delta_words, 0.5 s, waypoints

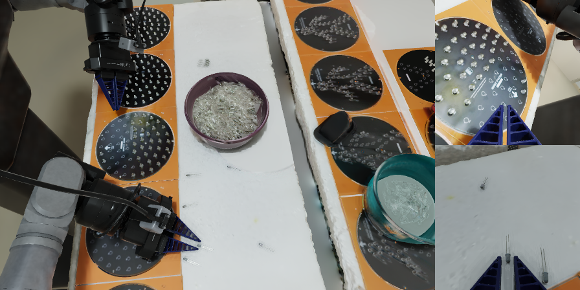R -45 636 92, 87 42 -26, -29 1 -96, 14. L -240 583 398, 15 44 -89, -64 -64 -43, 6. Camera 643, 0 89 45, 100 0 0

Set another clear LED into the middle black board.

R right 1 tipaway 0 close 14 L right 0 tipaway 0 close 1
